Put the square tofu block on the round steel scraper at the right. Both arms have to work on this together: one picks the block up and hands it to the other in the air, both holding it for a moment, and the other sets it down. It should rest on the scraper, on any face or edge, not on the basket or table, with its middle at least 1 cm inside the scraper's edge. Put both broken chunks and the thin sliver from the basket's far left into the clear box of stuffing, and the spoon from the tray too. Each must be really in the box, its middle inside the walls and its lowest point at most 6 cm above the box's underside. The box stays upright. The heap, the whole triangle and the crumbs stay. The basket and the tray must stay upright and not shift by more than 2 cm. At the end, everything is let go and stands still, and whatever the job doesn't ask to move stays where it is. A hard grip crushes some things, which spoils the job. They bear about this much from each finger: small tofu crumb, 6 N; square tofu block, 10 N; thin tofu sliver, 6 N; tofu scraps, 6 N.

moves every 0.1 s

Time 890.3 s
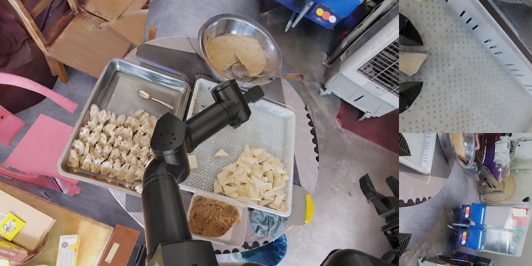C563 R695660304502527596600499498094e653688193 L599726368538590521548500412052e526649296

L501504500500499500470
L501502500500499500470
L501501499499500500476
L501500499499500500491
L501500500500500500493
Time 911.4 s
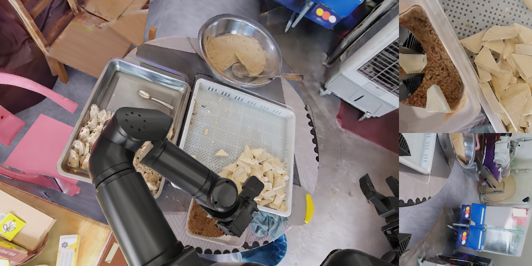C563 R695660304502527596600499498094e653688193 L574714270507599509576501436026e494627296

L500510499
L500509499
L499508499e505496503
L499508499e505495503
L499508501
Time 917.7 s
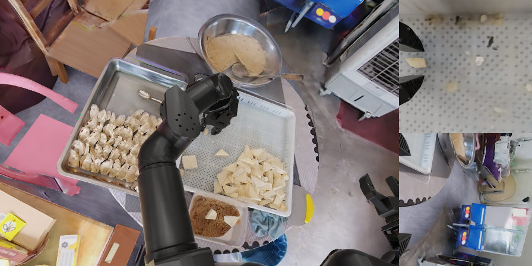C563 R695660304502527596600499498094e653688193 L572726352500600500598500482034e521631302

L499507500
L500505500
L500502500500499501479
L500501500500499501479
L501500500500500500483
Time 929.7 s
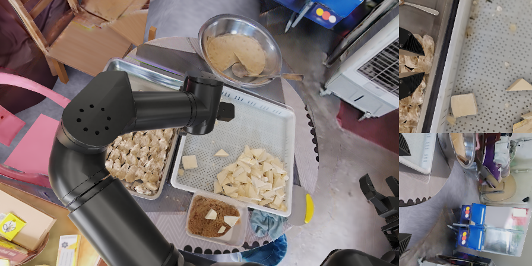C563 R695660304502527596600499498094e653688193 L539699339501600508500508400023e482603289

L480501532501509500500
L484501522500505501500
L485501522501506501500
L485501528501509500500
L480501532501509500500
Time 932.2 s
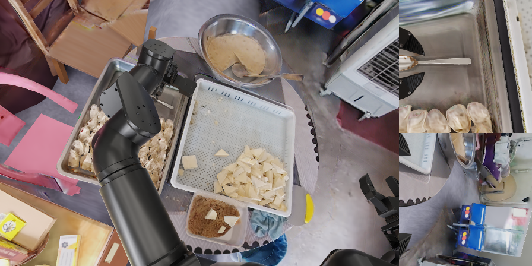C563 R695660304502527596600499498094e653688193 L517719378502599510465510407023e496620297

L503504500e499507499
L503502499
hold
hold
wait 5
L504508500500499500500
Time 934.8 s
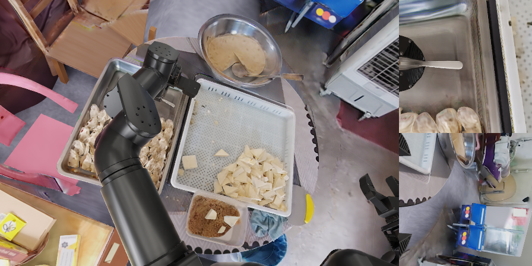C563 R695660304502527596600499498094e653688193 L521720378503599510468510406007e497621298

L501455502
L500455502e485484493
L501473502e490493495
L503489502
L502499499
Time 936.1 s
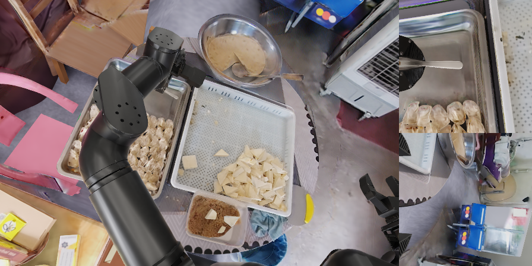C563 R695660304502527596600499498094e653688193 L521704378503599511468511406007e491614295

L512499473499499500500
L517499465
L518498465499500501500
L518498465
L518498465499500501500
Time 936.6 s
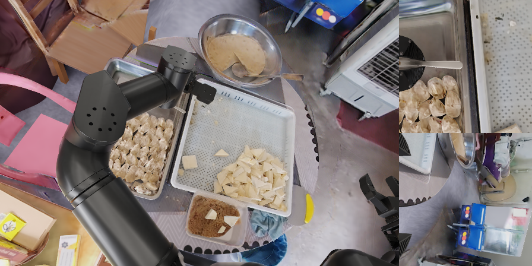C563 R695660304502527596600499498094e653688193 L528703362501600510470510405007e483611290

L516499465
L517499465499500501500
L517499465
L517499465499500501500e494505496
L516499464498499501500e496506497
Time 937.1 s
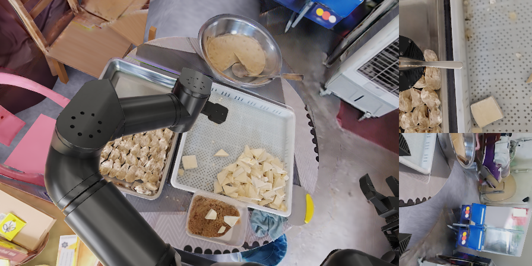C563 R695660304502527596600499498094e653688193 L536702345499600509472508404007e479610287

L518500464
L518499465499500501500
L517499465
L519499464499500501500
L518499464
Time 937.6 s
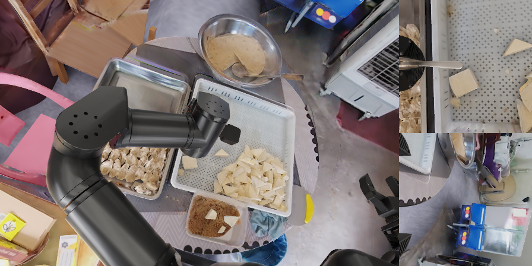C563 R695660304502527596600499498094e653688193 L544701328497600507474506404007e480611288

L518498465499500501500
L518498465
L519498465499500501500
L518499465
L518499465498500500500
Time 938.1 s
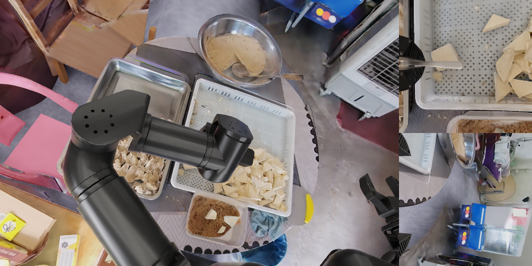C563 R695660304502527596600499498094e653688193 L551700311495600506476505403007e486614292

L518499464
L519499465499500501500
L519496468e536475517
L520494466500499501500e537480515
L520494461499498502500e538481513
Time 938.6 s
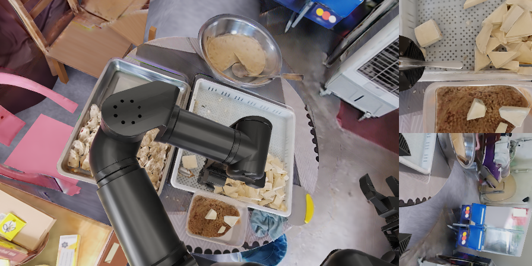C563 R695660304502527596600499498094e653688193 L559700295494600504476503403007e498610298

L521495460e539475511
L520496462e538469507
L515497468500498502500
L512498470
L513500469500499502500
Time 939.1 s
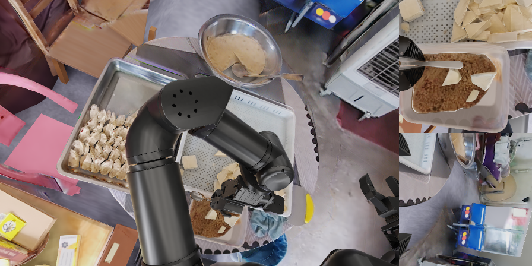C563 R695660304502527596600499498094e653688193 L569698277493600503480501402007e515599301

L513501467
L513501467
L511511471
L510522476
L506525477
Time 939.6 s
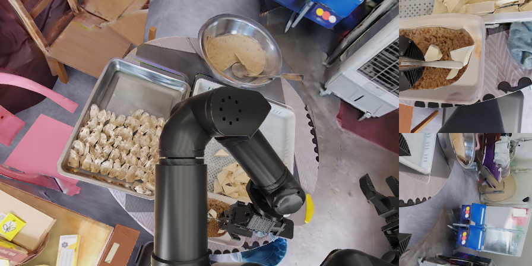C563 R695660304502527596600499498094e653688193 L576703263493600504480502402007e530598301

L502516485
L499515494
L499518499
L499519498
L499515498e500522503
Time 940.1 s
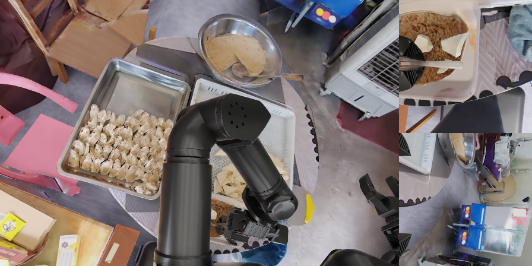C563 R695660304502527596600499498094e653688193 L576710260492600503479501402007e534604302

L499512499e499521503
L500510498
L501508499
L500508499
L499508499
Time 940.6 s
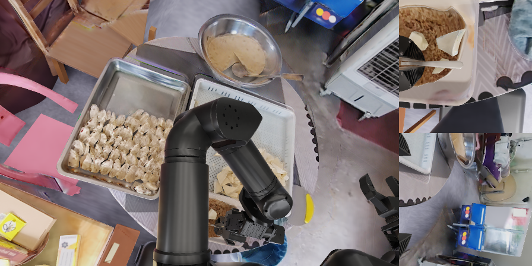C563 R695660304502527596600499498094e653688193 L576715260492600503479501402007e533610303

L499508499e499514501
L499507499e498514501
L500504499
hold
hold
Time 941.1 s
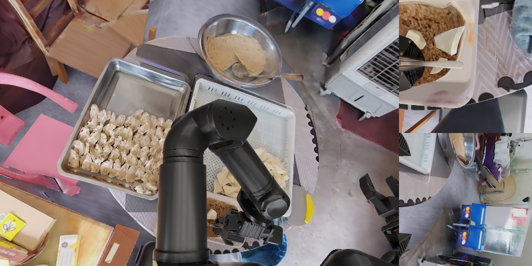C563 R695660304502527596600499498094e653688193 L576717260492600503479501402007e533614303

hold
hold
L500500499499500501506
L500500499499500501506
L500500500500500500505
hold
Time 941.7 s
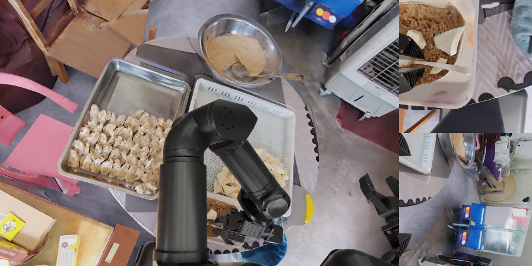C563 R695660304502527596600499498094e653688193 L576717260491600502480501402012e533613303

hold
hold
hold
L500477500
L500454500500499500500
L498449518501496498500
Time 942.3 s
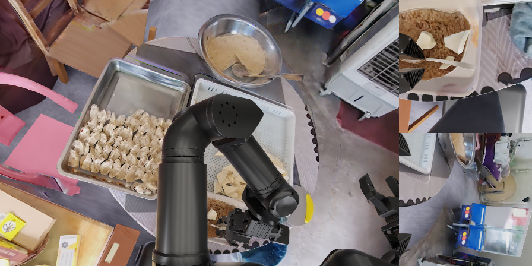C563 R695660304502527596600499498094e653688193 L575706260491600501481499402012e530607303

L492458533501493497500
L489477538501492498500
L490492537501493498500
L489500536501493499500
L493500522500495499500
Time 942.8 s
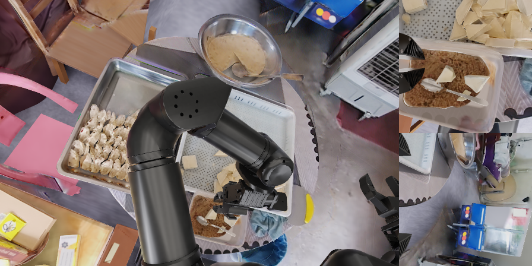C563 R695660304502527596600499498094e653688193 L570698277493600501493501400012e513602301

L493500522500496499500
L490500529500495499500
L488500536500493498500
L493500522500496499500
L493500522500496499540e489498496
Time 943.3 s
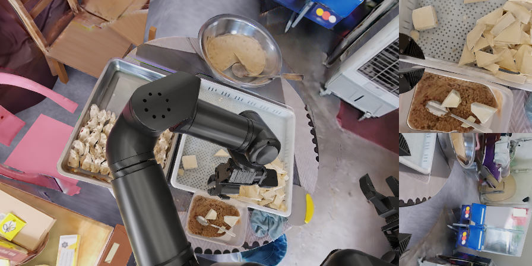C563 R695660304502527596600499498094e653688193 L565698290495600500501501400016e504605300

L491501528500495499540e487497495
L486500537501493499540
L491500522500495499527
L493502522500495499516
L491504528500495499508e492494496
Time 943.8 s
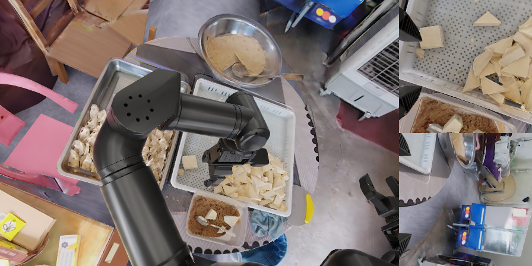C563 R695660304502527596600499498094e653688193 L561699303497600500509500400064e499606298

L488504535500493499500e491492495
L490501523500496500500
L492513517500496499500
L493525517500495499500
L491529517499494499500e500506501
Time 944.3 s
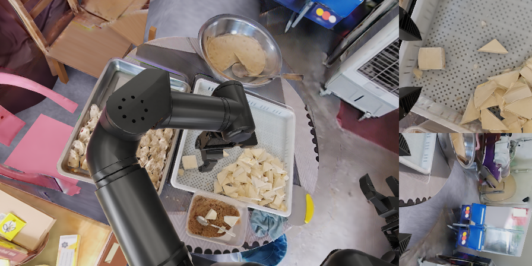C563 R695660304502527596600499498094e653688193 L557706315500600500518500402065e496607297

L494519509499496500500e502499501
L496516505
L500517502
L498519499
L499516499
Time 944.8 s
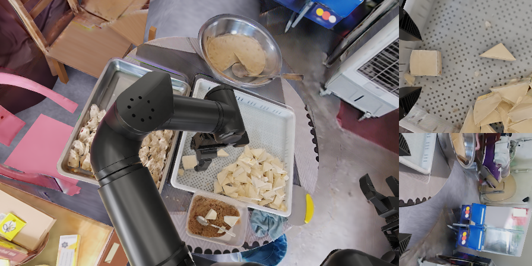C563 R695660304502527596600499498094e653688193 L556714317499600500520500402065e497609298

L500513500
L499510500
L499508500
L500507500500499500500
L500508499
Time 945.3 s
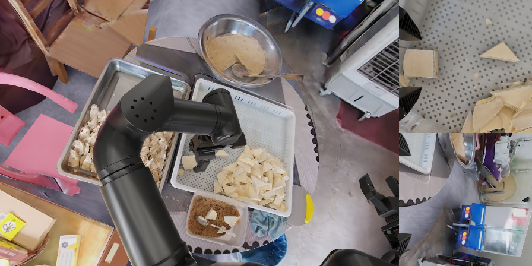C563 R695660304502527596600499498094e653688193 L556719318500600500521500402065e498612298

L500508499
L499506499
L500503500
hold
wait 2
L499509501500501500500
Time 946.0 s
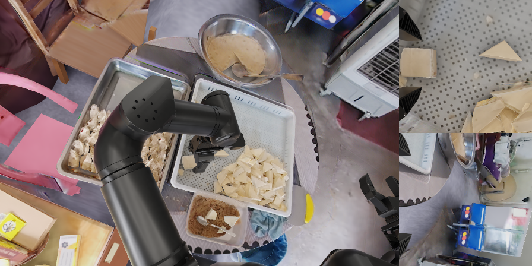C563 R695660304502527596600499498094e653688193 L556721318500600500521500402065e498613298

L498518502500503500500
L497519499
L499514498
L500509499
L500507500
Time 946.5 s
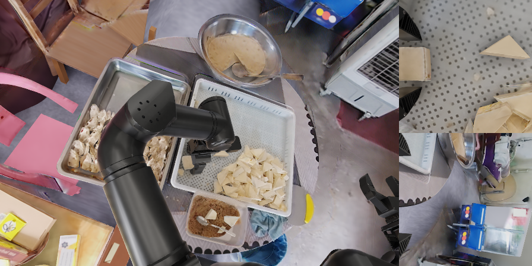C563 R695660304502527596600499498094e653688193 L556727318500600500519500402065e499616299

L500503500500500500475
L500501500500500500475
L500500500500500500480
L500500500500500500493
hold
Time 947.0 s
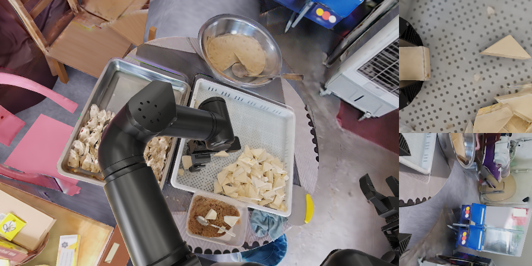C563 R695660304502527596600499498094e653688193 L555728318500600500519500402044e499616299

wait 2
L500486500
L500472500
L501456502
L502448502
L503466503e493488496
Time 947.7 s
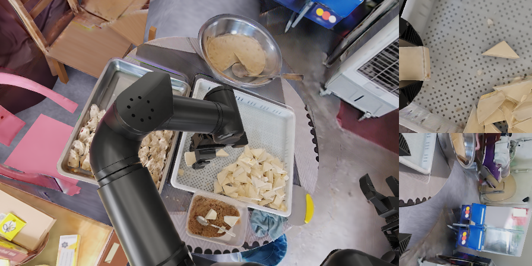C563 R695660304502527596600499498094e653688193 L555713317499600500519500402044e497609297

L502487504e497499499
hold
hold
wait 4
R486504498502495499500 L507486498495498495500
R473508496504490498500 L514473496489497490500
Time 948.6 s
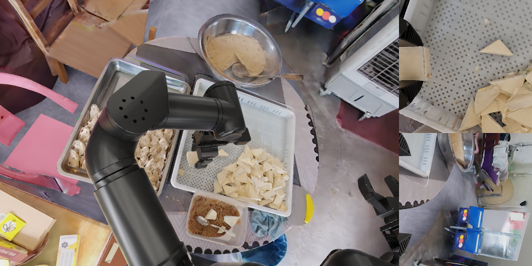C563 R691660304498524597600498503094e652688190 L557708316504600493520493402044e495608296

R480509496502493500500 L512477503494497492500
R482510495502493499500e500497473 L510481504494497492500
R475508495505489498500e502494466 L511480498489496489500
R474514493504488498500 L514475502488495487500
R473514494504488498500 L515475501487495487500
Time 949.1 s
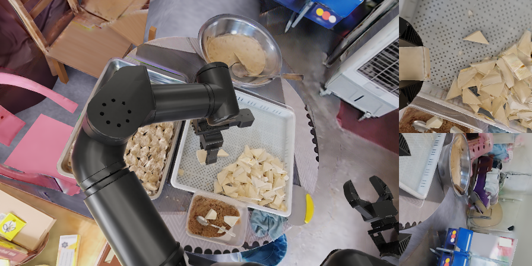C563 R678664302481517597598493520094e649686177 L563697315523594475522470407044e490606294

R470513494504487498500e506491471 L517477500487496487500
R469514494504487498500e512488471 L519479500488495487500
R471515494503487497480 L521482500487495487500
R469514495504487498480 L522484499486495487500
R469512495505487498483 L524488499487496487500
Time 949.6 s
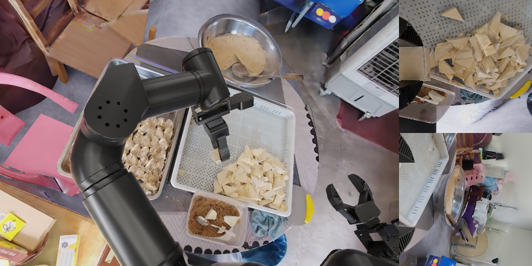C563 R663668299460509591590486541079e652683168 L574687313546578457519444419044e490608294

R469513494504487498491e515491488 L527489498487496487500
R470513495504487498500e519490490 L527492497486496487500
R470514494504487498500 L528494498486496487500
R469513494504487499500 L528497498486495487500
R470512495504487498500 L528497498486495487500e511525505
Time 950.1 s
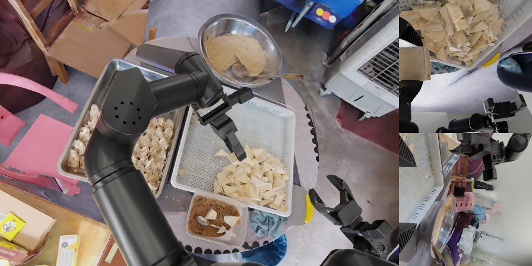C563 R647674296440504580578478559074e656681166 L587683312565552445508423437044e495615297

R470510496505487497500e510499507 L527497497486496488500e512527504
R470510496505487497500e511500509 L529496497486496487500
R469510498505487498500 L529496497486496487500
R469509501505487498500 L528497498486496487500
R467507505504488498500 L527498496487496487500
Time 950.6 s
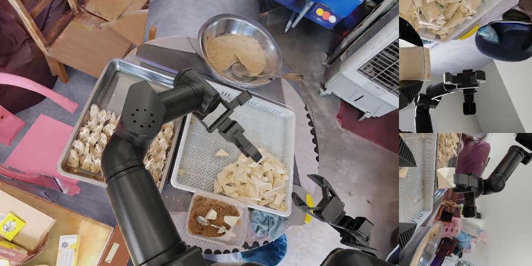C563 R632678295424500565561469573074e659682172 L601680310578521440492409458044e501627298

R469506508504489498500 L524499495488496489500
R478503506503492499500 L516500496491497493500
R485502507501497500500 L515499495495498495500
R487501507 L516498494497499496500
R487500507e503500505 L516499492498500497500
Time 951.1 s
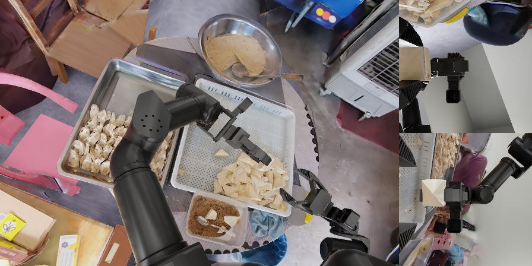C563 R623679299419499558555466576074e659684179 L609679307581505442483406469044e505634298

R490499506e505499505 L513499493498500498500
R492500503 L510499495
R493500503 L509499495499499499500e502508498
R494500503 L508499496e501509498
R494500503501499500500 L506499496498500498500
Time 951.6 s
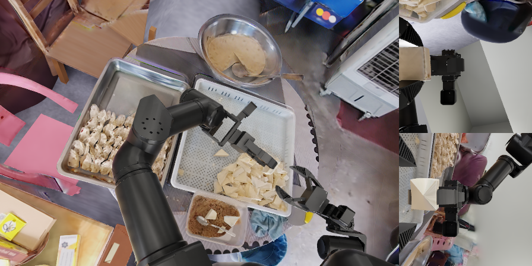C563 R619679300418499558554466577074e660684181 L614679305582502443482406471044e507637298

R494500503 L506499497
R494500503 L507500497
R496500502e504499501 L505499499
R498500501e505498501 L503499499
L502499500
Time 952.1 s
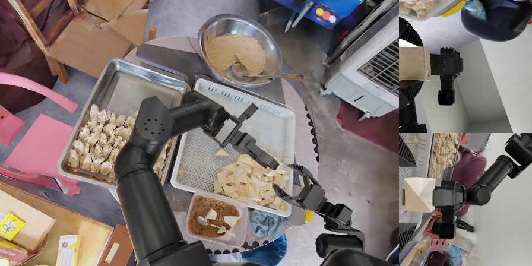C563 R618679301418499557554465577074e660684182 L615679304582501442481406472044e508638298

L502499500
L502499500
L502499500
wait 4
R495500504
R492500507
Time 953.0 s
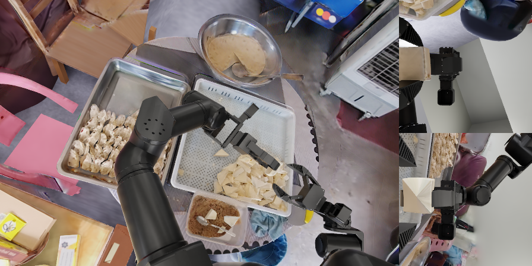C563 R617679302418499557554465577074e660684182 L616679304582501442481406472044e508638298

R490500507
R492500506
R493500505
R494500504e504499504
R494500504e505499503
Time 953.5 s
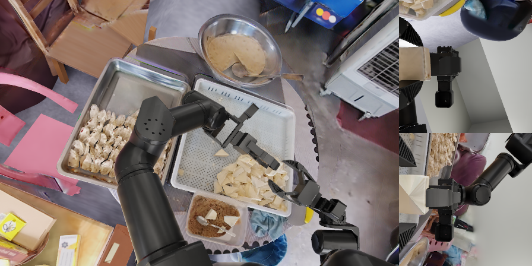C563 R613679305418499557554465577074e660685185 L616679304582501442481406472044e508638298

R496501502
R496501502
R496501503
R497501503500500500472
R499500501500500500472
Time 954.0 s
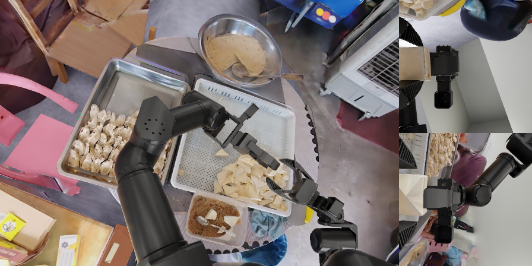C563 R612679306418499557554465577062e660685186 L616679304582501442481406472044e508638298

R500500500500500500477
R500500500500500500490
hold
hold
hold
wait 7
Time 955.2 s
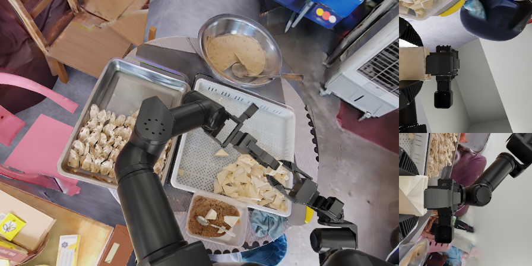C563 R612679306418499557554465577048e660685186 L616679304582501443481406472044e508638298

L500500500500500500519
L500500500500500500519
L500500501500499500515
L499500501500499500506
hold
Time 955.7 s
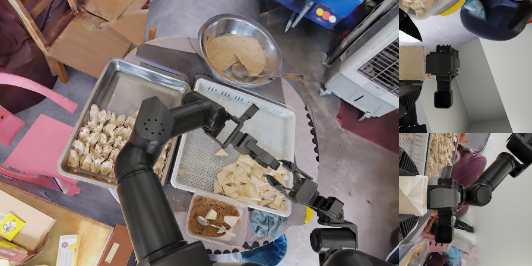C563 R612679306418499557554465577048e661685185 L616679304582501443481406472062e507638298

hold
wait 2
R512500492498500498500 L491500507
R524500483497500496500 L482500513
R532500480497500494500 L478502517
R527502484495500491500 L475502518
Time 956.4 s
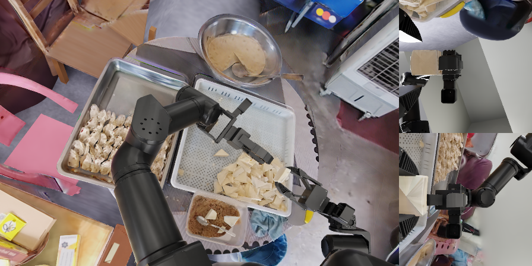C563 R620680300418507556551466579048e666681180 L609678309582500443480406472062e506637298

R524503487493500488500 L471502520
R518500490494500489500 L474502519
R519502490493500487500 L479502515
R522505489491500485500 L480502513
R526505489490499483500 L487502509e499503499
